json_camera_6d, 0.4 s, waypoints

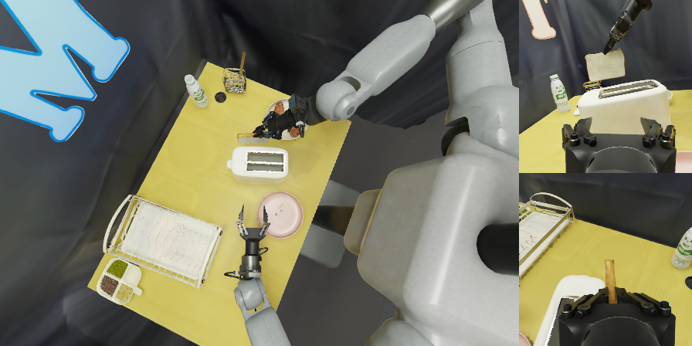R -21 -135 718, -71 17 69, -8 -98 16, 11. L -22 128 767, 3 -94 35, 98 9 17, 80. Camera 953, 0 -15 -99
{"right": {"position": [-0.021, -0.135, 0.718], "rotation": [-0.703, -0.061, -0.709, -0.077, -0.984, 0.161], "gripper": 0.011}, "left": {"position": [-0.022, 0.128, 0.767], "rotation": [0.195, -0.336, -0.922, 0.980, 0.093, 0.174], "gripper": 0.080}}

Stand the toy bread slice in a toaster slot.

{"right": {"position": [0.006, -0.100, 0.711], "rotation": [-0.715, -0.101, -0.691, -0.014, -0.987, 0.159], "gripper": 0.011}, "left": {"position": [-0.021, 0.128, 0.767], "rotation": [0.195, -0.335, -0.922, 0.980, 0.093, 0.174], "gripper": 0.080}}
